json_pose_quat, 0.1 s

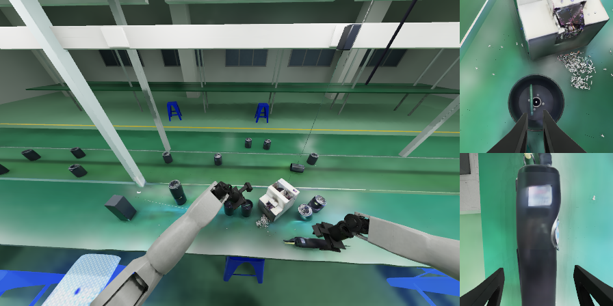R 390 -382 50, 2 36 -93, 100 -5 0, 65. L 555 -20 132, 21 -59 -78, -94 -33 0, 14. Base. Camera 156 58 789, 79 0 -62, 0 -100 0
{"right": {"position": [0.390, -0.382, 0.050], "rotation": [0.126, -0.713, -0.677, -0.132], "gripper": 0.065}, "left": {"position": [0.555, -0.020, 0.132], "rotation": [0.193, 0.770, -0.545, 0.270], "gripper": 0.014}, "base": [0.000, 0.000, 0.000]}

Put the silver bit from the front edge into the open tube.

{"right": {"position": [0.395, -0.397, 0.075], "rotation": [0.112, -0.766, -0.620, -0.127], "gripper": 0.066}, "left": {"position": [0.550, 0.018, 0.170], "rotation": [0.195, 0.771, -0.528, 0.300], "gripper": 0.019}}
